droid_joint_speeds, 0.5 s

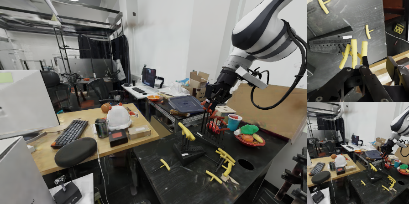R joints 5 2 -6 -142 43 153 -13, 520 27 369, 24 32 -92, 40 83 39, 34. Camera 329 530 569, 71 -61 -36, -65 -76 1

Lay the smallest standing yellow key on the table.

[-0.18, 0.32, 0.06, 0.14, 1.09, -0.01, -0.73, 0.61]
